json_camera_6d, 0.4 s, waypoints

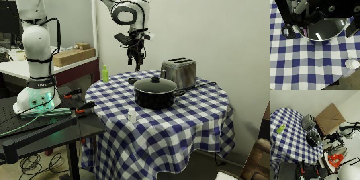R -8 -113 1276, -13 90 42, 44 43 -79, 87. Camera 609, 0 -93 -38
{"arm": {"position": [-0.008, -0.113, 1.276], "rotation": [0.890, -0.079, 0.449, 0.437, 0.431, -0.789], "gripper": 0.087}}

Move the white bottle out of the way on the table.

{"arm": {"position": [-0.018, 0.049, 1.184], "rotation": [0.909, -0.150, 0.390, 0.418, 0.342, -0.842], "gripper": 0.087}}
